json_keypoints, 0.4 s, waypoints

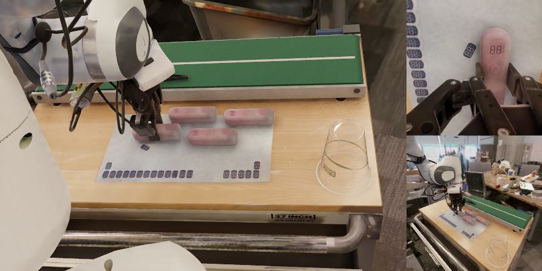R 512 109 23, -1 0 -100, 100 2 -1, 30. Camera -120 -195 697, 66 22 -72, 15 -98 -16
{"arm": {"points": [513.0, 109.8, 143.3, 487.2, 108.7, 23.5, 537.2, 109.8, 23.2]}}

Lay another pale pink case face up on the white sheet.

{"arm": {"points": [512.5, 109.1, 142.8, 481.8, 108.2, 22.8, 542.8, 109.3, 22.7]}}
